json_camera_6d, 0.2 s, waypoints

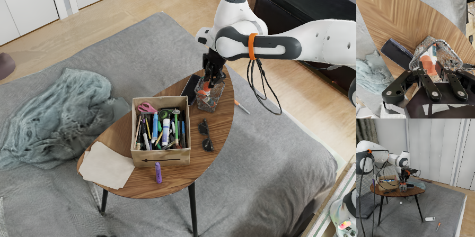R 115 -138 1283, -16 65 74, 40 73 -55, 35. Camera 1054, 0 -61 -79
{"arm": {"position": [0.115, -0.138, 1.283], "rotation": [0.904, -0.204, 0.376, 0.396, 0.733, -0.553], "gripper": 0.035}}

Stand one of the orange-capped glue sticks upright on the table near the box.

{"arm": {"position": [0.113, -0.135, 1.287], "rotation": [0.903, -0.206, 0.377, 0.398, 0.730, -0.555], "gripper": 0.035}}
